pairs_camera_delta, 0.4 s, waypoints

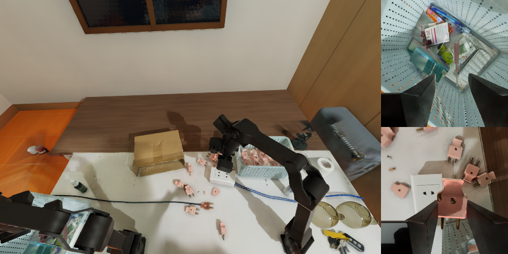R 148 142 762, -15 56 81, 26 -77 58, 27. L -507 330 539, -17 64 75, 88 -25 41, 40. Camera 817, -3 -66 -75

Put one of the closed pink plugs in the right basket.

R: position x=+81 y=-45 z=-56 rotation rx=+4.1 ry=+14.8 rz=+18.0 grip=-11 | L: position x=+0 y=+0 z=+0 grip=-1
